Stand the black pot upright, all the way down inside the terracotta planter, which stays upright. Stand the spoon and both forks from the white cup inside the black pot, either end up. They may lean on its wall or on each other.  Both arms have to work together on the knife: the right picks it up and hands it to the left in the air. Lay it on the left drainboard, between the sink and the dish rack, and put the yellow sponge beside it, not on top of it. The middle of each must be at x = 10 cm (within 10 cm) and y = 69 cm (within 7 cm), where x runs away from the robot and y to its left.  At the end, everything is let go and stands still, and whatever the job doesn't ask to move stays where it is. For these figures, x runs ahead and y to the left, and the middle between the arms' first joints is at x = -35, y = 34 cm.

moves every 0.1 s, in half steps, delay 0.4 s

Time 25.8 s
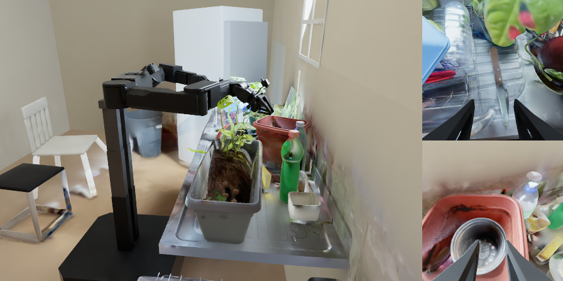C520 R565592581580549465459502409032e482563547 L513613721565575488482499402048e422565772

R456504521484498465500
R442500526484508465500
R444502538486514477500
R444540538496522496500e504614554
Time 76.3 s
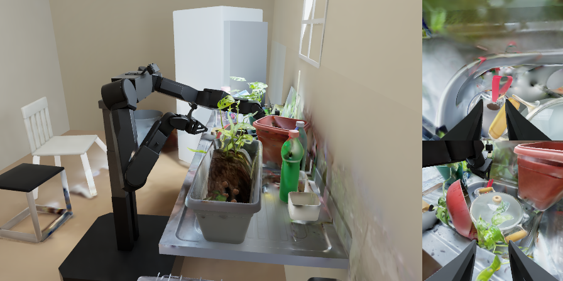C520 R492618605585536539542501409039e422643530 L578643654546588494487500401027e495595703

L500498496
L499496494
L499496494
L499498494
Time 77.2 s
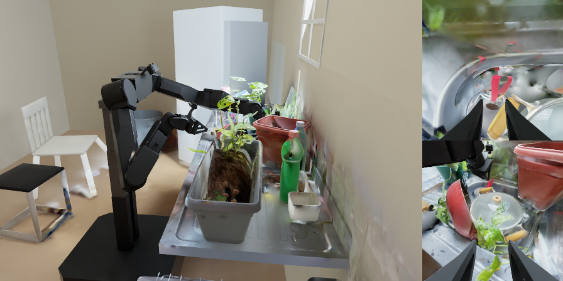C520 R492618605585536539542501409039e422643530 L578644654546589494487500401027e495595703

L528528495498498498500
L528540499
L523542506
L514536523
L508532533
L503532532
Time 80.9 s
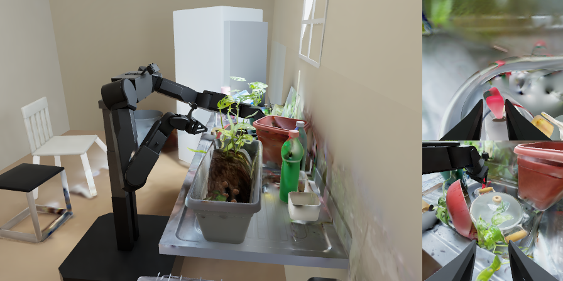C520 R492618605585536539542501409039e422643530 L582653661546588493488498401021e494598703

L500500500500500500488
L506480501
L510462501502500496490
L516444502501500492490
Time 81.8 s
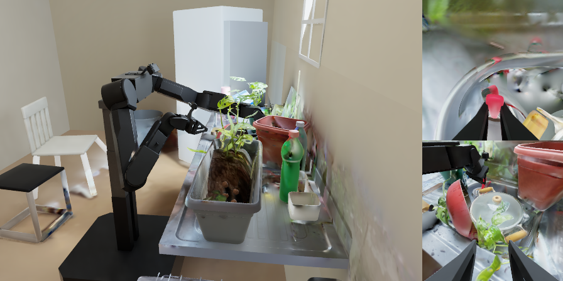C520 R492618605585536539542501409039e422643530 L581651660546588492488497401013e494598704

L500500500
L502496502
L502496502
L508468503501500492490
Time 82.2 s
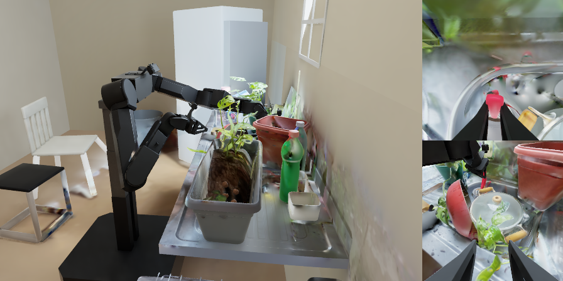C520 R492618605585536539542501409039e422643530 L583644660548587492488497401013e495595705

L513440505501500486490
L519400506500500478490
L529368509499498472490
L536340502499500470490
L536336496499502474490
L521346474500506480490
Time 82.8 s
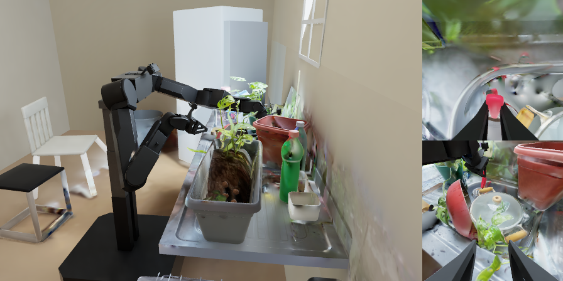C520 R492618605585536539542501409039e422643530 L583641660551586492488498401013e495594706

L510354459500510482490
L497360432499516486490e511448475
L489366419499518488490
L485368399497520488490
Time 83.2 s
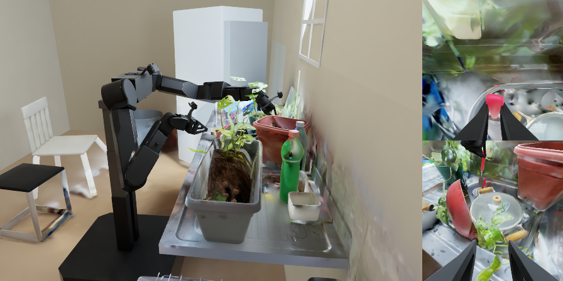C520 R492618605585536539542501409039e422643530 L588617660562578491488498401013e495585709

L483368395499520488490
L484366401497520488490
L486372403497518488490
L488388401497516490490
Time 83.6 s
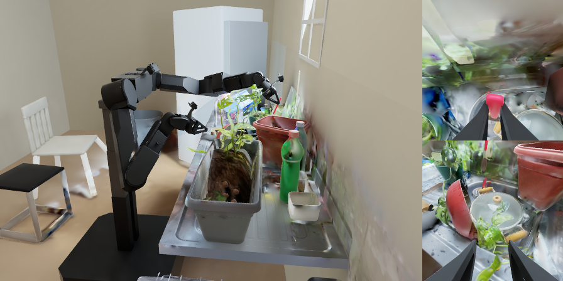C520 R492618605585536539542501409039e422643530 L587596652565574486480499402013e497576706

L485400395497518490490
L484420381495518488490
L483436375495516488490
L482466367495514490490
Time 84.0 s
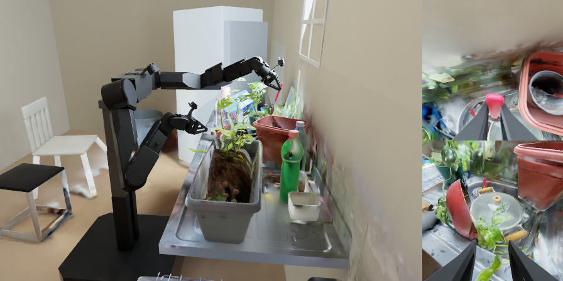C520 R492618605585536539542501409039e422643530 L584574633568570476467500406013e499565696

L484484363495514490490
L487522377497512492490
L493552394497510494490
L505594433502506496490
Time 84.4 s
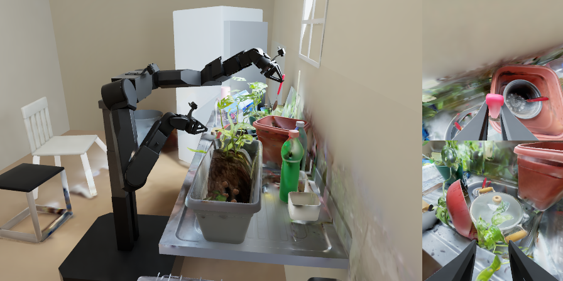C520 R492618605585536539542501409039e422643530 L581562611569564466456500410013e499558682

L514638464
L519654488507500505490
L520640496506500503490
L515614492
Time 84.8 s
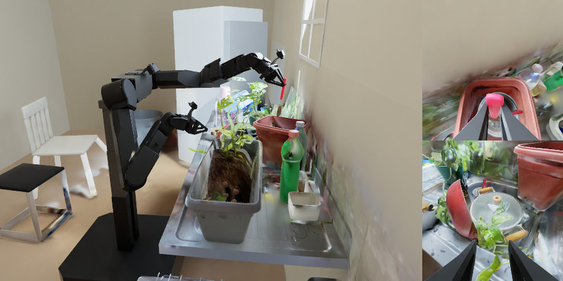C520 R492618605585536539542501409039e422643530 L578565588569558457447500415013e498559667

L511600489
L505582489
L503570494
L502552496
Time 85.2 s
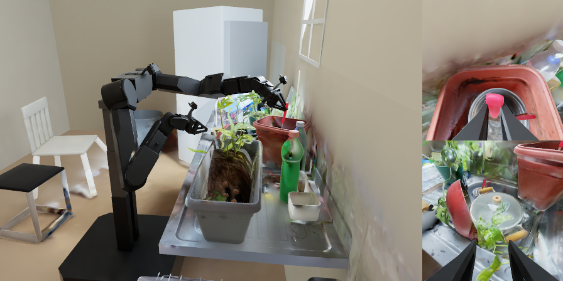C520 R492618605585536539542501409039e422643530 L582592585568560457447500415013e498572664

L499544494
L497524492
L495512490
L497500490
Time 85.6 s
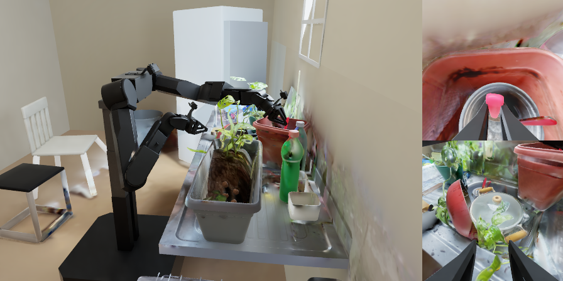C520 R492618605585536539542501409039e422643530 L583607585568560457447500415013e498579662

L497500490
L497498490
L497500492
L497498492
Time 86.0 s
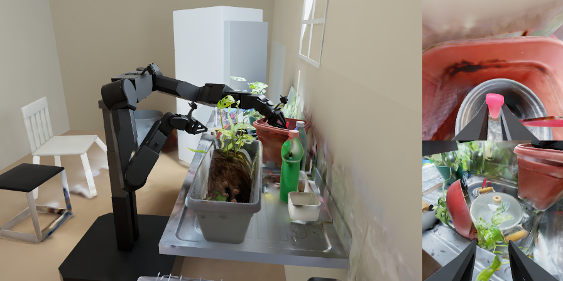C520 R492618605585536539542501409039e422643530 L584611585568560458447500415013e498581661

hold
hold
hold
hold
hold
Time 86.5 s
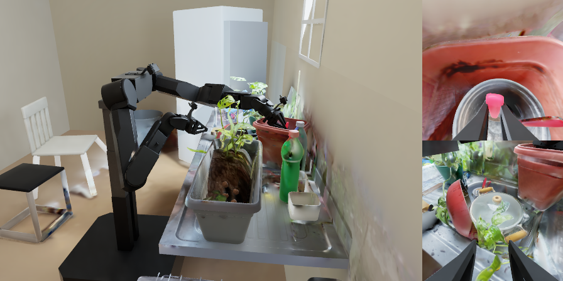C520 R492618605585536539542501409039e422643530 L583611584568560458447501415013e497581660

L500498500500502500515
L500500500500502500515
L502500502500500500514
hold
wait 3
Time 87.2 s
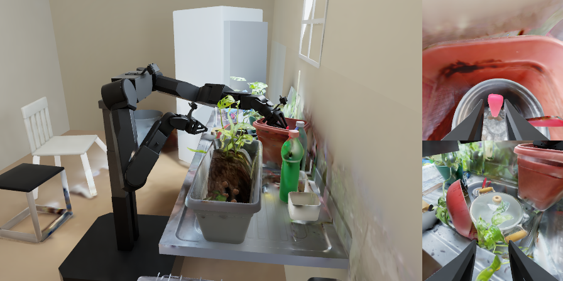C520 R492618605585536539542501409039e422643530 L583611584568560458446501416026e497581660

L493472507
L485448512
L477412529498502498500
L480394558500498498500
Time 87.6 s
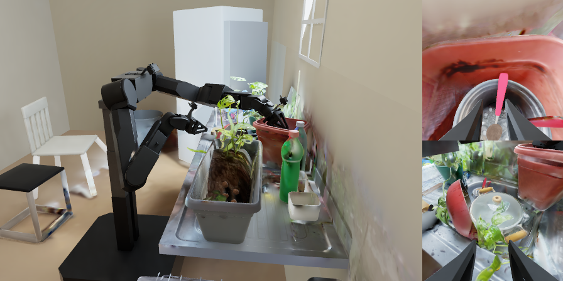C520 R492618605585536539542501409039e422643530 L583612584568561458447501415027e497581661

L484412600500494502500
L482442618501492508500
L484472630503488512500
L484488630503486514500
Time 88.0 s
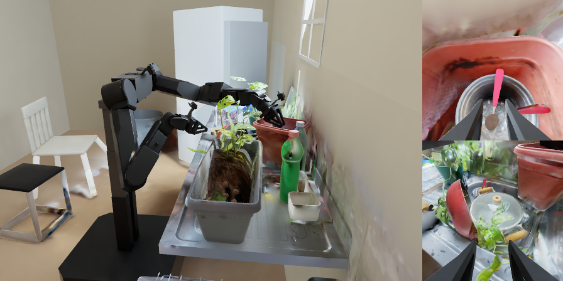C520 R492618605585536539542501409039e422643530 L579605587566564460447501415027e498580666

L483508622499484514500
L486526620498480516500
L490562616498476520500
L493586609498472520500
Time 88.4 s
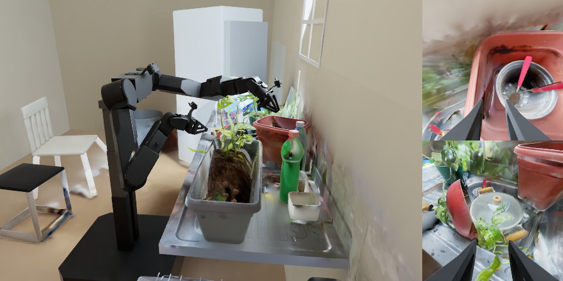C520 R492618605585536539542501409039e422643530 L577596611564570469455502411027e500578686

L496600599496470521500
L499604591494468521500
L501606590494466521500
L504606594494464521500
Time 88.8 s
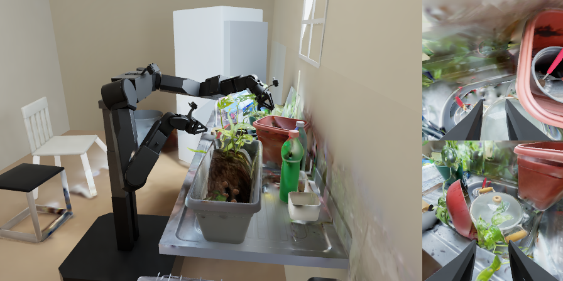C520 R492618605585536539542501409039e422643530 L576602634561577480471498404027e498581700

L509600590496468519500
L512594577496472517500
L517584550497480512500
L523580526497488508500
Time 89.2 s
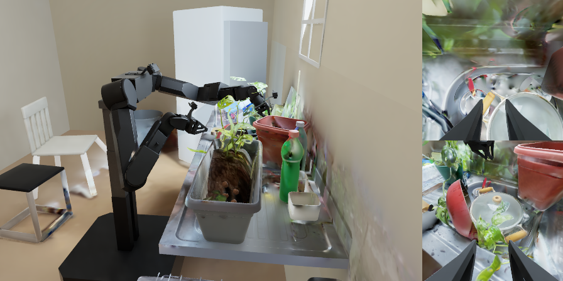C520 R492618605585536539542501409039e422643530 L576620649554583490492493401027e496589705

L519566506497494506500
L509554489497498506500
L503532494497500506500
L498520502496498504500
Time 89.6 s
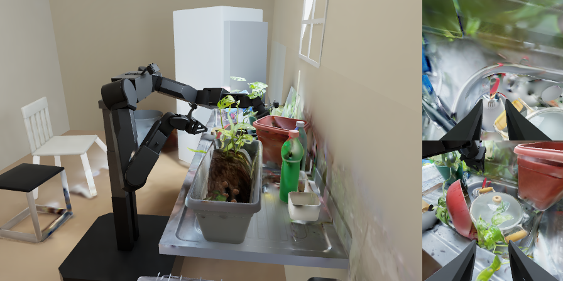C520 R492618605585536539542501409039e422643530 L580636662550587498509492401027e494595706

L496510504
L496508500
L494510501
L494508499
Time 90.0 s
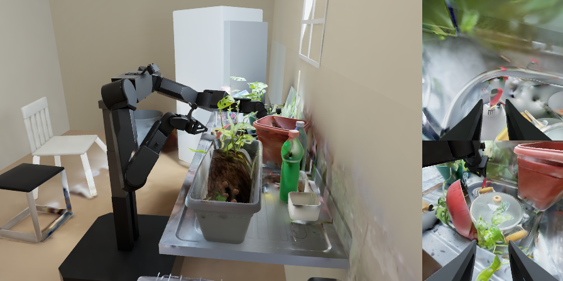C520 R492618605585536539542501409039e422643530 L582643661548588498509492401027e495597702

L496508500
L498506502
hold
hold
L500512496504506502506
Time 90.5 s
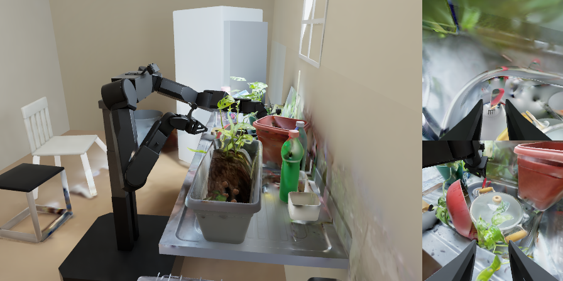C520 R492618605585536539542501409039e422643530 L582644662547588497510492401027e495597702

L499524494510512501506
L502532498514510501500
L502538498514508501500
L506536495510504501500
L508532497506502501500
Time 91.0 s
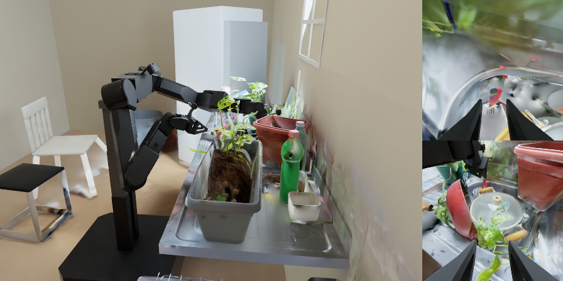C520 R492618605585536539542501409039e422643530 L582645661547588496507492401031e495598702

L508528501
L508528503
L504520502
L500512498
